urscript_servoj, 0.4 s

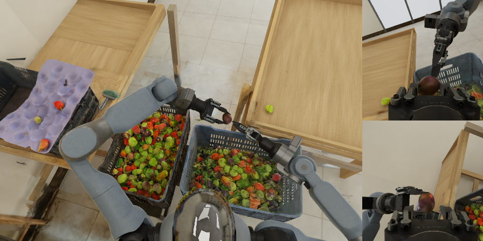R joints -95 14 61 130 149 -19 -4, 435 -132 307, 62 78 0, 24 -19 -95, 53. L joints 112 59 -85 -87 -83 -7 55, 459 -101 311, -13 -82 -55, -89 34 -30, 41. Camera -5 1 1161, 47 9 -88, 4 -100 -8
servoj([-1.6633, 0.2446, 1.0610, 2.2689, 2.5985, -0.3343, -0.0725]) # right
rq_move(125) # right
servoj([1.9607, 1.0298, -1.4912, -1.5170, -1.4484, -0.1229, 0.9618]) # left
rq_move(153) # left

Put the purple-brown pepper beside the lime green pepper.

servoj([-1.6405, 0.1519, 1.0076, 2.2628, 2.6246, -0.2608, -0.1135]) # right
rq_move(129) # right
rq_move(170) # left
